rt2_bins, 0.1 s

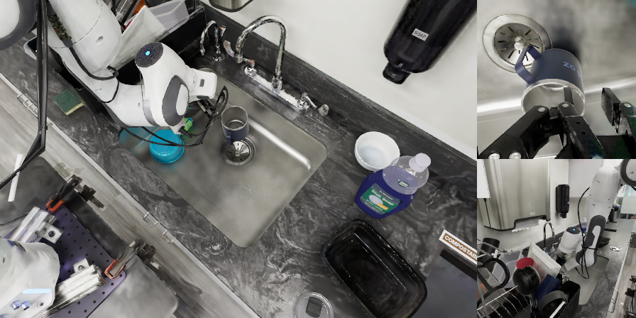R 632 25 -12, 39 -10 -92, 26 97 0, 35. Camera 242 -416 781, 35 30 -89, 65 -76 0

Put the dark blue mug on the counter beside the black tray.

0 131 127 127 129 129 128 151
